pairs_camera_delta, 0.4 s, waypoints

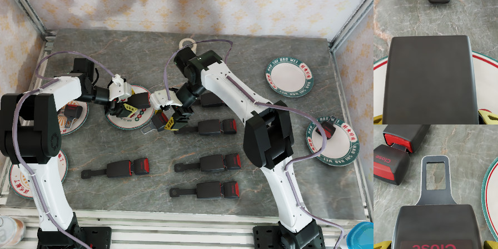R -71 -16 805, -66 62 42, -51 -78 36, 53. L -182 -76 900, 82 13 56, 12 91 -39, 49. Camera 839, 2 -40 -92

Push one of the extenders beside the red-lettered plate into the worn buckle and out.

R: grip=-41 | L: position x=-1 y=+2 z=+5 rotation rx=+0.3 ry=-0.1 rz=-0.1 grip=+36
